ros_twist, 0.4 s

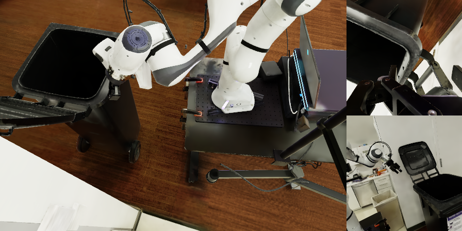R 499 180 371, 46 -20 -87, -15 94 -30, 78. Camera 229 645 1049, 3 -46 -89, -100 -6 -1

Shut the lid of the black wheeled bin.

twist: {linear: {x: 0.051, y: 0.146, z: 0.091}, angular: {x: -0.14, y: -0.31, z: 0.14}}
gripper: {position: 0.079}
